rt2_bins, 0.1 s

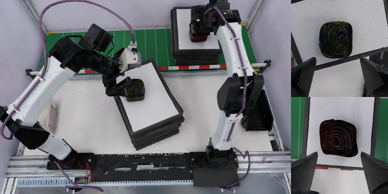R 507 -274 275, 75 5 -66, 6 -100 0, 83. L 219 51 305, 7 -63 -77, -99 -12 1, 83. Camera -177 -51 953, 46 3 -89, 0 -100 -4

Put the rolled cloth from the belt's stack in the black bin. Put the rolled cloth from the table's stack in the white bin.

0 134 129 124 128 125 128 0 132 122 123 125 125 128 0
